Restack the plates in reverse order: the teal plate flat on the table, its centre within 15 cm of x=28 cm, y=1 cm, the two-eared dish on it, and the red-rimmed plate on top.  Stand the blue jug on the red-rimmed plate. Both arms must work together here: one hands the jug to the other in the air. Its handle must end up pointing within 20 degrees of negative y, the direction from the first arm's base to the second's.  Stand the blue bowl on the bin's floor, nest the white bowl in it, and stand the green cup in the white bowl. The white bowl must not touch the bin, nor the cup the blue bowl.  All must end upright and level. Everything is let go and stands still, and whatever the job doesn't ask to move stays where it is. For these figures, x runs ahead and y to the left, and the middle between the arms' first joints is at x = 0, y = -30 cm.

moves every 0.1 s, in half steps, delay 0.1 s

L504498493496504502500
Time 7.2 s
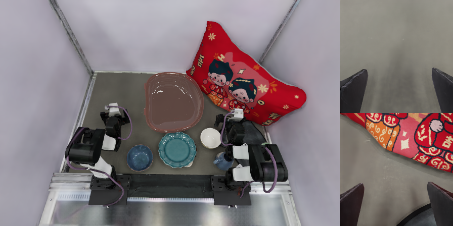C560 R583724376507519598600504492088 L424730383481525595598503519088

L507496485493508502500
L518492466483520504500
L527484452478528505500
L533486436469538508491
L535500425461542509491
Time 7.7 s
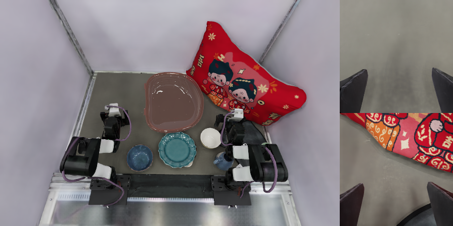C560 R583724376507519598600504492088 L427727379487529595599504512087

L536522413451544511482
L539530410446546512488
L541522411447548513480
L539506413451548511487
L538496412455548510480
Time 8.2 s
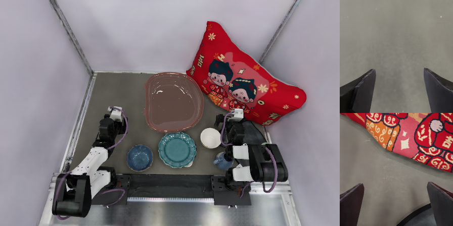C560 R583724376507519598600504492088 L433726365508549587599508486061

L539496407454548508488
L537494403454548508483
L537492403455550507490
L538488399458550506491
L541484398459552505500
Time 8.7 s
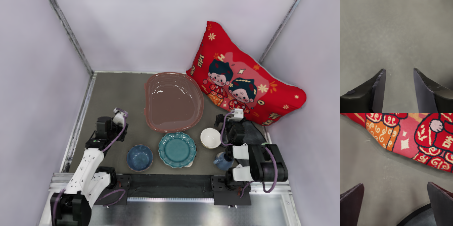C560 R583724376507519598600504492088 L439725351525569568591506460037

L541480398461552503500
L541478401463550503500
L532482422470540501500
L528486429473536501500
L523486438474532499500
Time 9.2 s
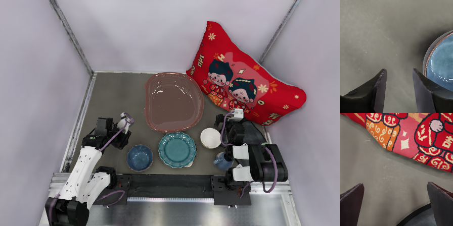C560 R583724376507519598600504492088 L444722336536582544579498438035

L525482445478530498500
L522480456484526497500
L522486464487522497500
L522492471490520497500
L524494478491518495500
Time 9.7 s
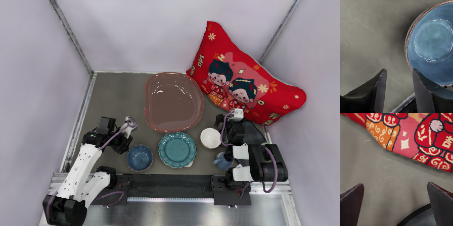C560 R583724376507519598600504492088 L447722329540587530571492430035

L523494482493514496500
L522496490494512495500
L521500494497508495500
L515500497497504495500
L514498499500504494500
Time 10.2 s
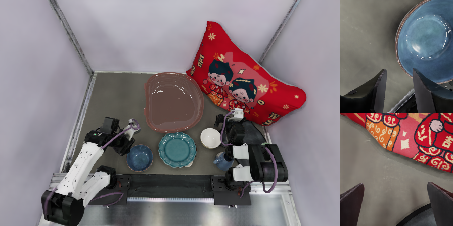C560 R583724376507519598600504492088 L449724326541588523566489425035

L511498499500502494500
L510498498
L510498498
L510498498
L510498498
L508498496
L505498497
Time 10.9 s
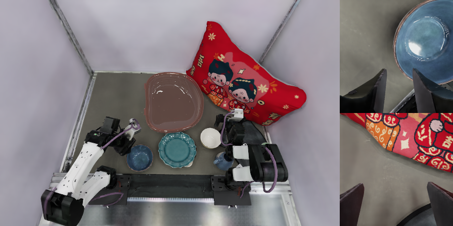C560 R583724376507519598600504492088 L450723326542588523565488425035

hold
hold
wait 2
L500506503
L502512507
L507528514
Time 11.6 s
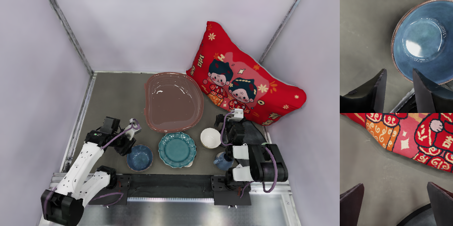C560 R583724376507519598600504492088 L451723326544587523565487425035

L509542521
L515550526
L517550530
L518540531
L515534528507498501500
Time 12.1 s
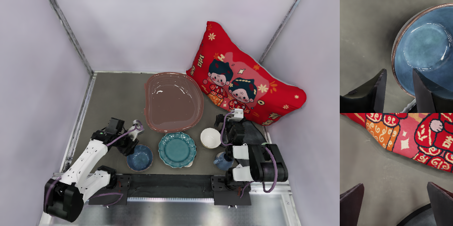C560 R583724376507519598600504492088 L453731327544588519564485424035

L509520526507496501500
L503512521506496502500
L497506516505496504480
L495504512503498505480
L494504508503498505486
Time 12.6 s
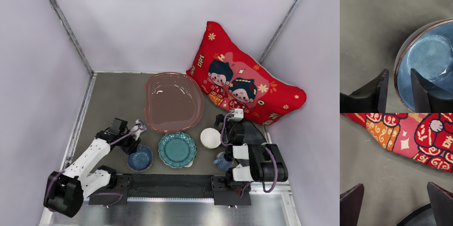C560 R583724376507519598600504492088 L456735330546586521563485424023

L492504506503498505500
L492504506502498504500
L492504504
L494504500
L497502500500500503485
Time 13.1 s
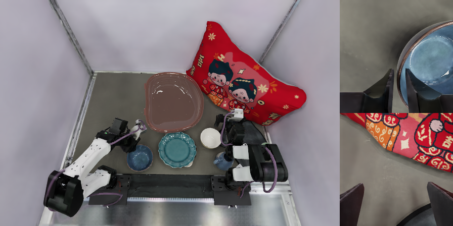C560 R583724376507519598600504492088 L455735331544587522564487424016

L498502499502500501485
L498500499500500500491
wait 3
L501494498
L501488498
L501474498
L501458498
L500440500
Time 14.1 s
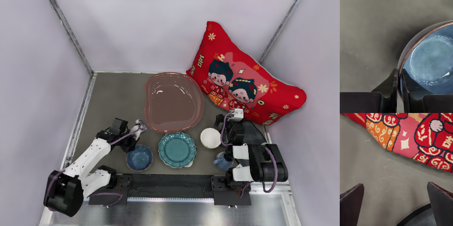C560 R583724376507519598600504492088 L455735330543588522564487425005

L503424503
L508422509505500497496
L511430509507500495496
L509448502504500495496
L510460501502502494496
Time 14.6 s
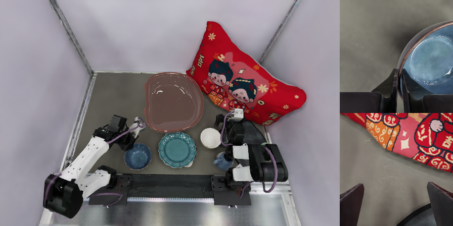C560 R583724376507519598600504492088 L454728330540589522565489425005

L512464505504502493496
L514464509504502493496
L515464510506502492496
L515462510506502492496
L515468510506502492496
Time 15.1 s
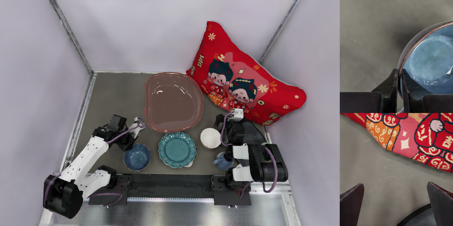C560 R583724376507519598600504492088 L453727330540589521565489425005

L512478505504500493496
L508490499
L507498495
L507498495
L506498500
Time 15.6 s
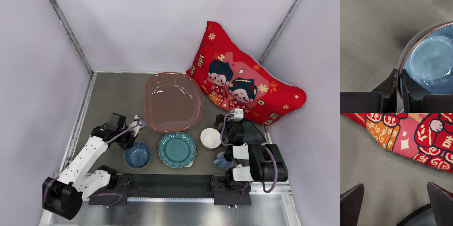C560 R583724376507519598600504492088 L454724331542588523565489424005

hold
hold
hold
hold
hold
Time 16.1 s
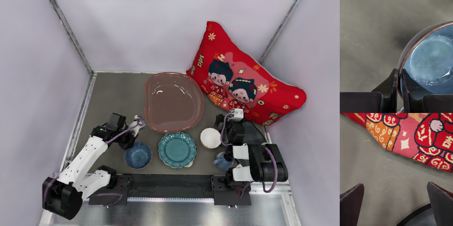C560 R583724376507519598600504492088 L455724331543588522565488425005

L504490508
L507482514500496500496
L513460524500490500496
L520448530499486502496
L523438535497480503496
L520436538496476505496
L515438541495474509496
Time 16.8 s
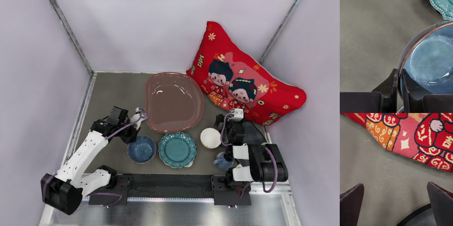C560 R583724376507519598600504492088 L459715335545585526566487426005

L512442544494472510496
L514446548494470510496
L514450551495468509496
L517460561497464510496
L519466568497462510496
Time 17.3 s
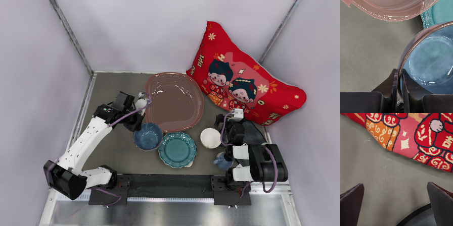C560 R583724376507519598600504492088 L467699346542586530576486436005

L521480578499460510496
L523490585499458510496
L523504587501458508496
L527510593504458508496
L527522593505458507496
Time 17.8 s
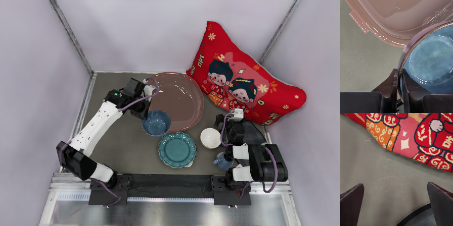C560 R583724376507519598600504492088 L474695358533588534587485453005

L528528597508460506496
L531534599510462506496
L534540599513462506496
L535546595515464504496
L533550591516466503496
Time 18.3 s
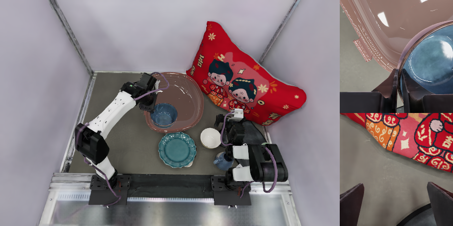C560 R583724376507519598600504492088 L480702370524590535594487469005

L533554588519468503496
L532554589519468503496
L535554589519468503496
L535554589519470503496
L533552588522470502496
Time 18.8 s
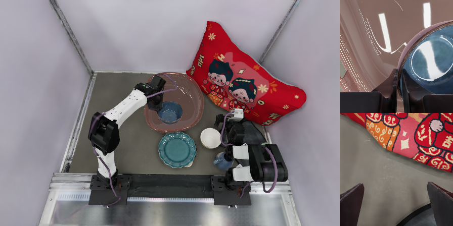C560 R583724376507519598600504492088 L486715379517591537598489484005

L528546581522472502496
L522532571522476502496
L514524561520482501496
L507518553520484501496
L504516548519488503496
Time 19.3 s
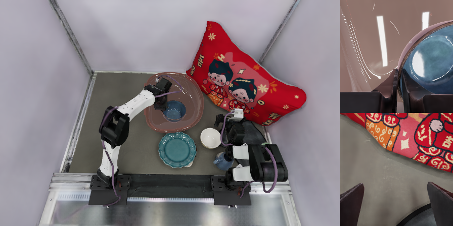C560 R583724376507519598600504492088 L492727387512591539599489495005

L501516543517488504496
L499518538517490504496
L496512536516490506496
L496512533516492506496
L494516529515494507496
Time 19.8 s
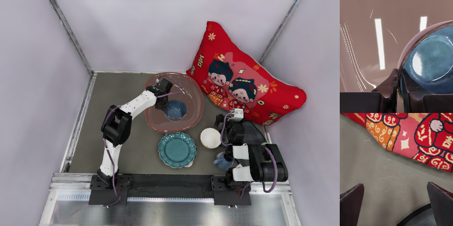C560 R583724376507519598600504492088 L494731390512590541599488499005

L492522528515494507496
L491522524515494507496
L489520522515494507496
L487520518512494507496
L486516517511494509496
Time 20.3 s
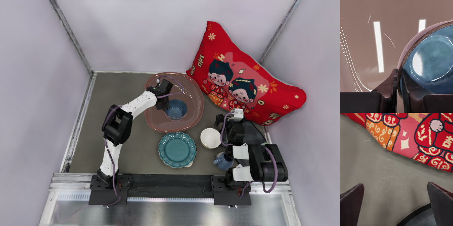C560 R583724376507519598600504492088 L495732391513589543599487499005

L486514517511494509496
L486514517511494509496
L486514517511494509496
L487512515509494508496
L488510511508496506496
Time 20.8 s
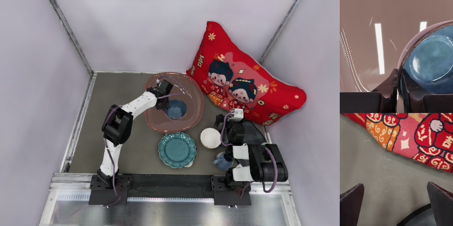C560 R583724376507519598600504492088 L494733392511589545599488499005

L494504508506498505496
L493502505
L494502500
L494502498
L493504496
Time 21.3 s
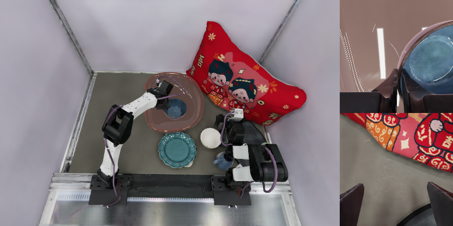C560 R583724376507519598600504492088 L494734394509587548599489500005

L494502495
L494504495
L494504495
L494504495
L494504495
L495502496
L495502496
L495502496
L495502496
L495502496
L495502496
L495502496
L495502496499500502522
L495502496499500502522
L497500497497500500520
L506494500
L507494501
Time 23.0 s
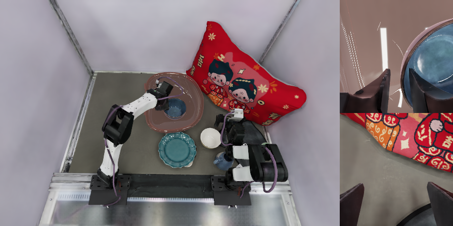C560 R583724376507519598600504492088 L492735393506588548600492501026

L509492502
L509492505
L509484505
R500500497497498500500 L509476505
R500500494494496500500 L509458505501500496507
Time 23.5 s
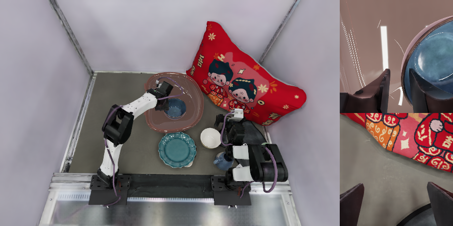C560 R583724376507519598600504492088 L492735393507588547600492501026

R496500492490496499500 L505442504501500496507
R493494489488492498500 L502428494503504500506
R493494486486490498500 L500420484505508504500
R492496485480488499495 L500426456509518511500
R493496484478486498495 L503426440516528519500
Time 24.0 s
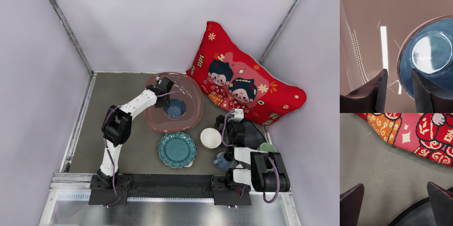C560 R582724374506524597600504493088 L493728393507588547600492500033

R490500481474484497490 L505432423523536525500
R489506475471482497494 L500448413523540532500
R488508474469482497488 L490464416524538536500
R488508471470482498492 L489466426529536537500
R486506470470482498486 L488466430532536537500
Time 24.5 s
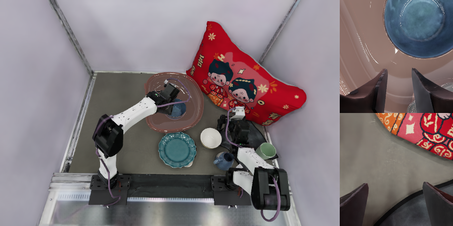C560 R581723370499537593600504499073 L495715377508584554596507475033

R487504468471482497491 L491458433534536534500
R487500468471482497486 L493456437537536531500
R489498470473482498492 L493458437535536530500
R489498467473482498487 L492466438535536530500
R490498465473482498492 L492474438535536530500
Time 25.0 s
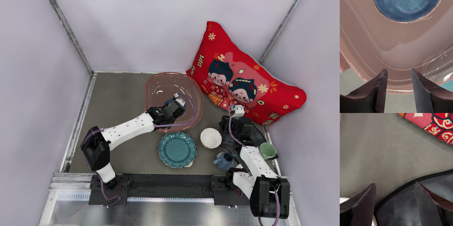C560 R580723365493551586600504506054 L496708361509576564583530452033

R488494464473482498486 L491484440537536528500
R487492466474482499491 L491492440537536528500
R488490464474482499489 L491498443535536527500
R488492464474480499494 L491504445536536525500
R490492463474480499493 L490512447536536525500
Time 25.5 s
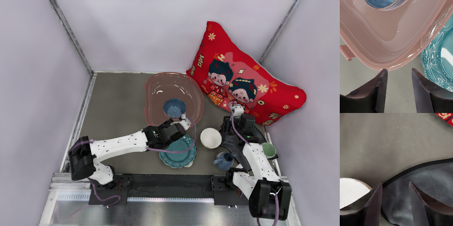C560 R579723360487563576599505513036 L496707346517567572559552438033

R488492461474480499500 L490518447536536525500
R487496460473482501500 L491520448538534524500
R487498460470482501500 L491522448536534522500
R488498461470482501500 L491526448537534521500
R488496461472482502500 L490528450539532519500
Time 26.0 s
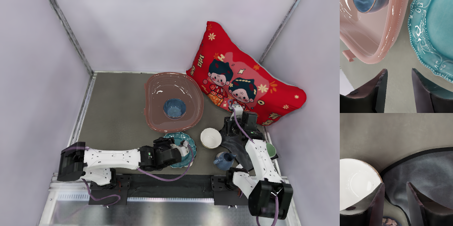C560 R578721355482572567598506519031 L495711333526559576533569435033

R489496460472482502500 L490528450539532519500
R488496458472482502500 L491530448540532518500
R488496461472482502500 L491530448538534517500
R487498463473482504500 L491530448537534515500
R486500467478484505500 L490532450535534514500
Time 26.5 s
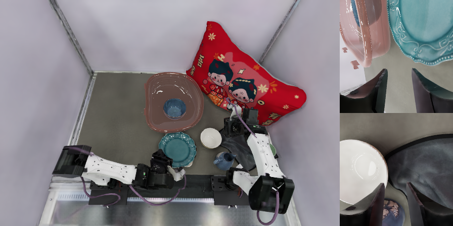C560 R578720350478581554596509525031 L494719320539550577503583444033

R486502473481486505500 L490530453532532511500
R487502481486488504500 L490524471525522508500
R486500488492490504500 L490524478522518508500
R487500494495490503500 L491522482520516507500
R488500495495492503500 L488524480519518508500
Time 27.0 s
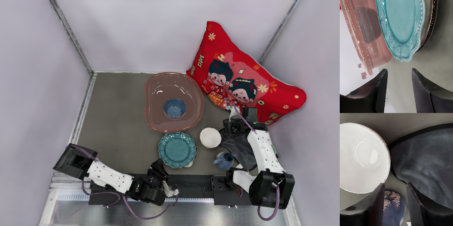C560 R577722346476586544595512528031 L493725310554544572482589459033

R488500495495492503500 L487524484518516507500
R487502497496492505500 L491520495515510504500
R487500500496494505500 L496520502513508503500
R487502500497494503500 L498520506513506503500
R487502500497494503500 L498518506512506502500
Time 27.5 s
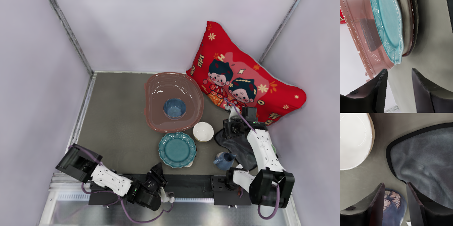C560 R577723346476587543595512528031 L493729306559542569473591467033

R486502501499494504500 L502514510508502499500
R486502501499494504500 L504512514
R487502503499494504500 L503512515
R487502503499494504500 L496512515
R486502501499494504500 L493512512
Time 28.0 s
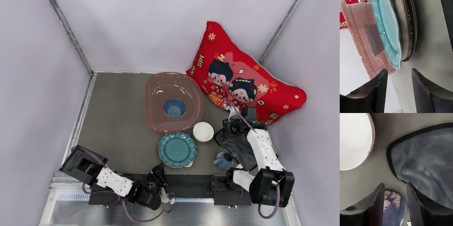C560 R577723346476587542595513529031 L495730306562540568472592472033

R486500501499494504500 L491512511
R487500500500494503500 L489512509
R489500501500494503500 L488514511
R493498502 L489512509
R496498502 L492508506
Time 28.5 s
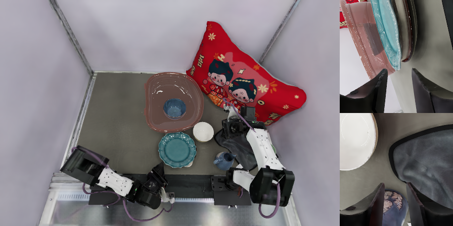C560 R576723346474587542594514530031 L494731307561540568472592472033

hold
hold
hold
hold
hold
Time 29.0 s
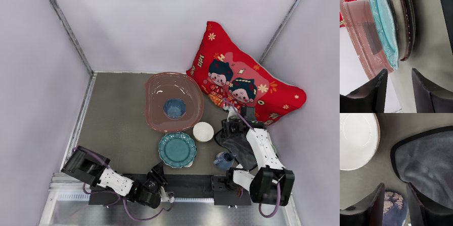C560 R575723346473587541594514531031 L494732308561540569472592472033

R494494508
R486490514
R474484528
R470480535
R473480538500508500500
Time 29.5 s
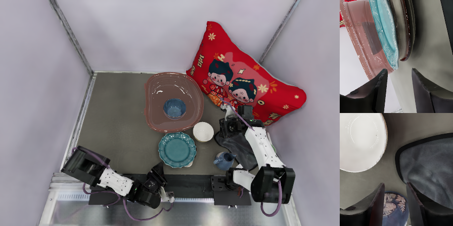C560 R571722348471587540592515536031 L494732308561540569472592472033

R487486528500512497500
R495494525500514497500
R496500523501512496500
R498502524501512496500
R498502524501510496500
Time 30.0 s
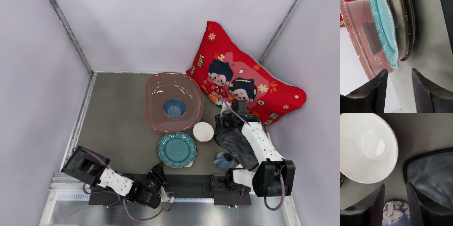C560 R566721352470587539592516536031 L494732308561540569472592472033

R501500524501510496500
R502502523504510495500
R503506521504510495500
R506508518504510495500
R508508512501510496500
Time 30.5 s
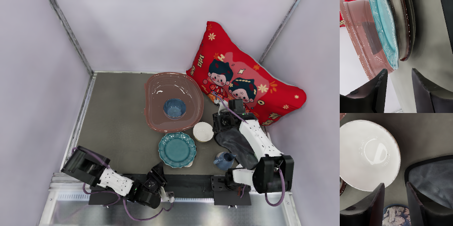C560 R564722355470587540592516535031 L494732308561540569472592472033

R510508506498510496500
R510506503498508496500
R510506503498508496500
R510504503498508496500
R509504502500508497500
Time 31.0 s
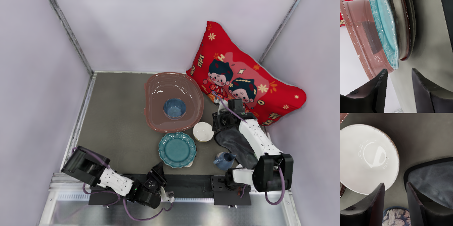C560 R564722356471587541593515534031 L494732308561539569472592472033

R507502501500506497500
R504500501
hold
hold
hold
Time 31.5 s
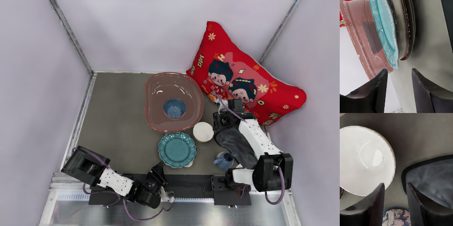C560 R566723356474587541594514531031 L494732308561539569472592472033

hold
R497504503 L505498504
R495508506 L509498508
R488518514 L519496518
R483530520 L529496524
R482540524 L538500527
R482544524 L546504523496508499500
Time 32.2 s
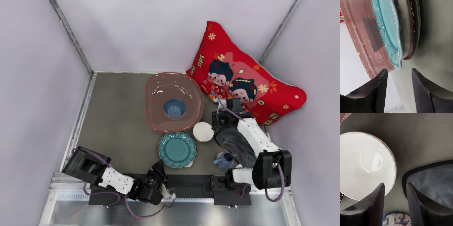C560 R564725358473587541594514532031 L494731311558539572472592473033

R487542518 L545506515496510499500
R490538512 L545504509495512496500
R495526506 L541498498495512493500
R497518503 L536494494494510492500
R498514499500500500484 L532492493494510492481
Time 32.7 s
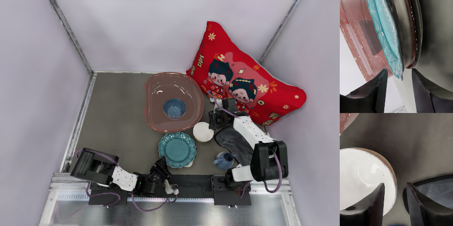C560 R562730362473587542594514531031 L497734316557540572469591473033

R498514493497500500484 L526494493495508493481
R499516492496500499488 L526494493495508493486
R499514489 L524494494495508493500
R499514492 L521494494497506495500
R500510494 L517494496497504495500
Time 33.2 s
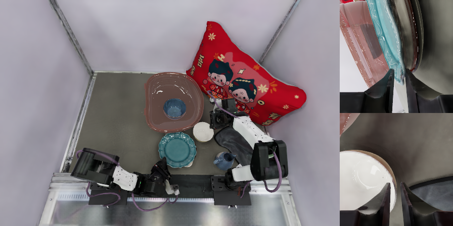C560 R562731362473587542594514531015 L499734315559541570470591472015

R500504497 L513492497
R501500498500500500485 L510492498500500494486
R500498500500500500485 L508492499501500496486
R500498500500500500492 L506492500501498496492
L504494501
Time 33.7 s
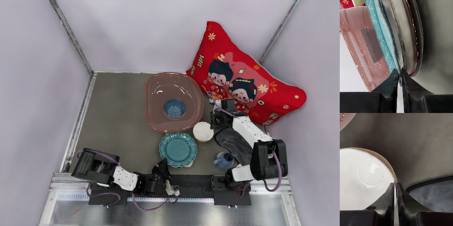C560 R562732362474587541594514531004 L500734315561541568470591472005

L503494500
L502494501
R501494498 L500492500504498495496
R505490497 L498490499506498492497
R508478494 L497480497514498486497
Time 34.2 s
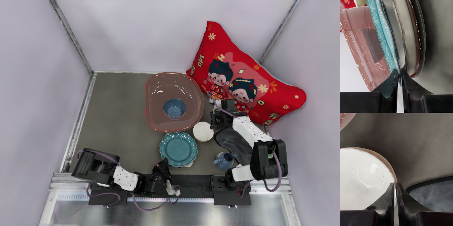C560 R562732362474587541594514531004 L501733315561540568471592472005

R513466490 L494474495524498481497
R521452484 L491466489528498479497
R528438482502500501497 L487460484528500479498
R533430486 L492444475520498480498
R533422491509498505497 L496432468511494481498
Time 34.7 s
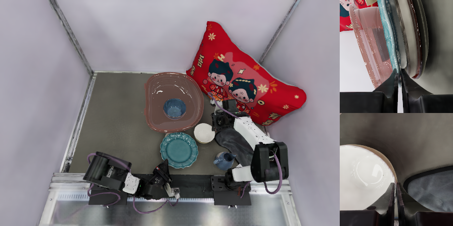C560 R563731358475589538594514530004 L502732313564530571475595482003

R525430495509496505497 L497436469506494484498
R515442494508494506497 L498442475503492487498
R503454497506492508497 L494456492502488488498
R496460499506492508497 L483470504504484493498
R493460505509494508497 L480474512506484492498
